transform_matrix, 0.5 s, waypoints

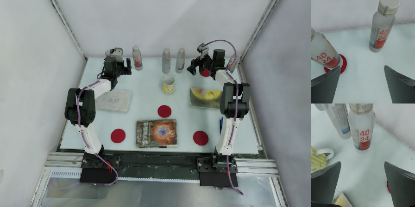R 579 -206 140, 67 66 -35, 70 -71 -1, 87. L 553 231 153, 94 -12 -33, -13 -99 1, 87. Camera -175 -24 950, 50 5 -86, 4 -100 -3
right matrix: 0.253 0.700 0.668 0.579 0.241 -0.714 0.658 -0.206 0.937 -0.006 -0.349 0.140; gripper: 0.087
left matrix: 0.324 -0.128 0.937 0.553 -0.031 -0.992 -0.125 0.231 0.946 0.011 -0.325 0.153; gripper: 0.087

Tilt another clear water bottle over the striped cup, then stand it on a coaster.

right matrix: 0.241 0.705 0.667 0.634 0.247 -0.709 0.661 -0.151 0.939 0.005 -0.345 0.113
left matrix: 0.328 -0.129 0.936 0.553 -0.036 -0.992 -0.124 0.231 0.944 0.007 -0.330 0.152
